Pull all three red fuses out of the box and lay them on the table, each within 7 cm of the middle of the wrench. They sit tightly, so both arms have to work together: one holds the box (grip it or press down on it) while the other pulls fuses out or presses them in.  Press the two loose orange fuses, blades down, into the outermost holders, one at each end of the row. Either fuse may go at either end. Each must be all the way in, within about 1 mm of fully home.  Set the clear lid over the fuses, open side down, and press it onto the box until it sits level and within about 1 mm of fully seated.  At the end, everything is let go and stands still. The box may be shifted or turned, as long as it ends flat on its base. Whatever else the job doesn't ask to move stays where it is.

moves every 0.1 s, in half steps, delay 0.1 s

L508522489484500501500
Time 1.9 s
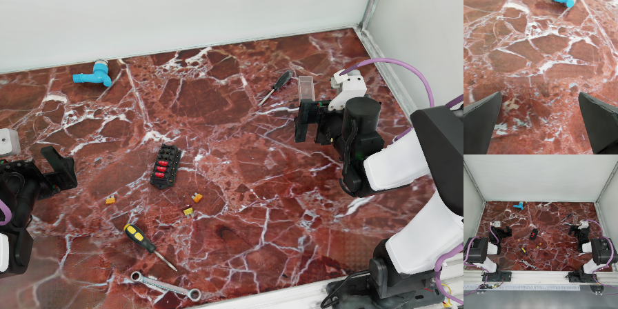C556 R547665387481529594402491483091 L405664354491522597598486513091

L516544479465498501500
L545534476452504505500
L567508483449508510500
L576484495450512515500
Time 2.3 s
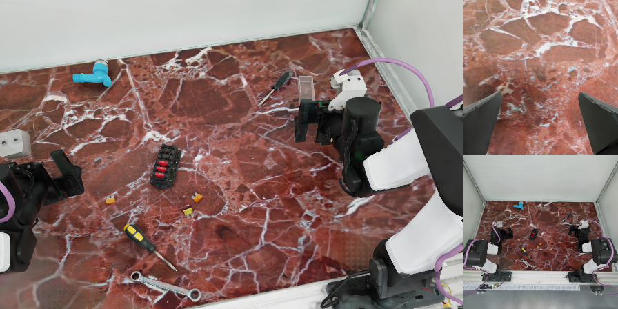C556 R547665387481529594402491483091 L412667352493537593599488512091

L573482494448510518500
L556498486448508518500
L554506482448506516500
L558504483452508515500
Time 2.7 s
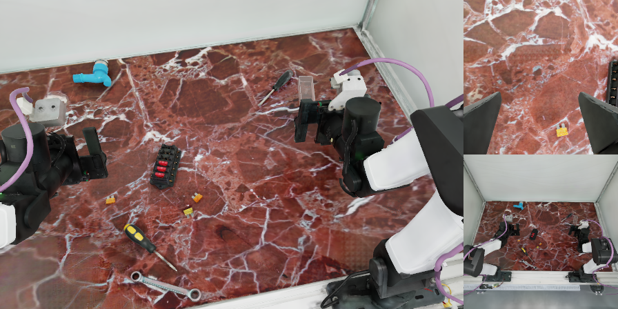C556 R547665387481529594402491483091 L424661355498551586600495505091

L559500489457508512500
L567504493458508508500
L569508493456506508500
L566508495458506506500
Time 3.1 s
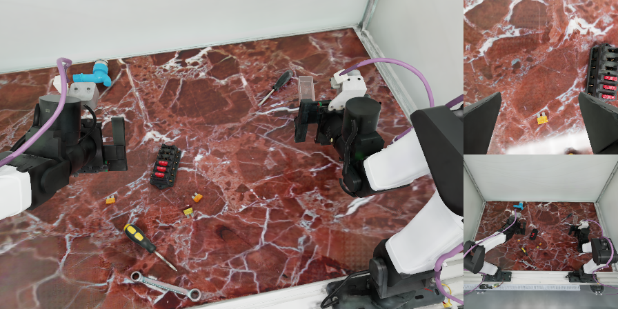C556 R547665387481529594402491483091 L436658356501567574600502497091

L572510496458506504500
L571514493458506504500
L567514493461504502500
L562514496467504504500
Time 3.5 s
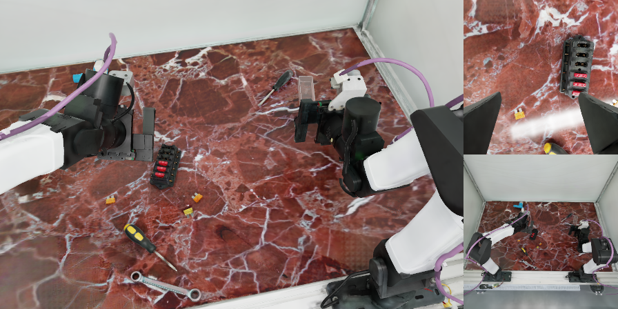C556 R547665387481529594402491483091 L448658358504578563600502491091

L550510494471504502500
L544506496477502502500
L535504497482502500500
L529504496484502499500
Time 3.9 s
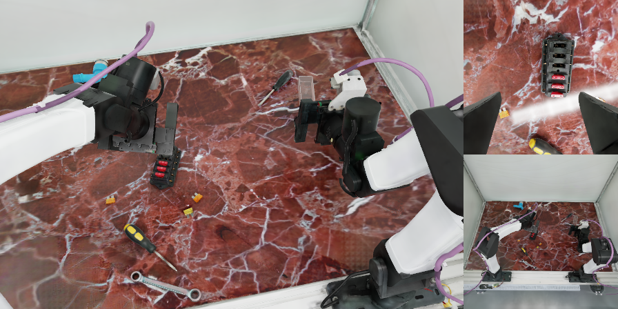C556 R547665387481529594402491483091 L456659360504584553599503488091

L523502496488502500500
L520500500492502498500
L522496502494502497500
L522496504
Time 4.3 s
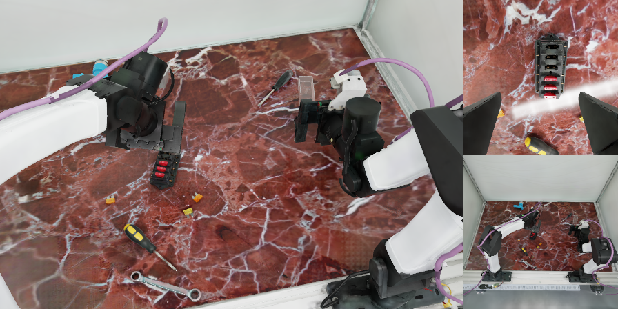C556 R547665387481529594402491483091 L459660361503587550599504487091

L523494509
L521496506
L516498501
L513498496
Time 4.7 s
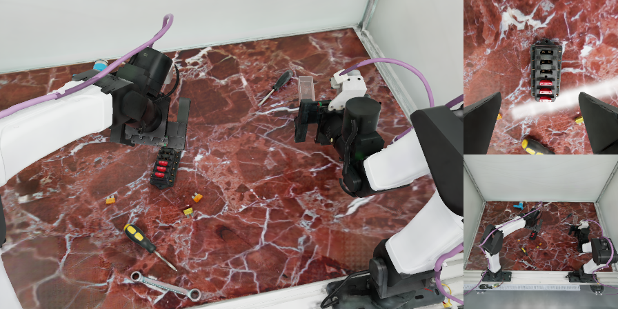C556 R547665387481529594402491483091 L461659362504586550599503487091

L509498496
L509498496
L509498498
L509498498
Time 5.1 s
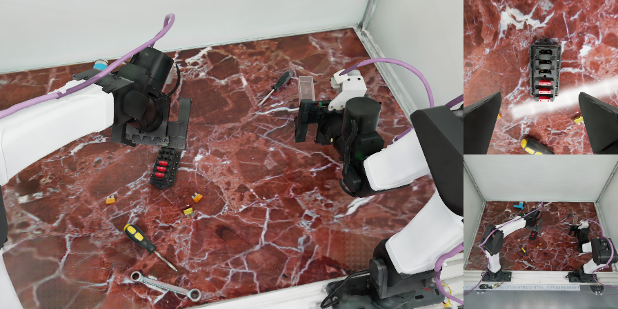C556 R547665387481529594402491483091 L461659362504587549599503487091

L507500497
L505502497
hold
hold
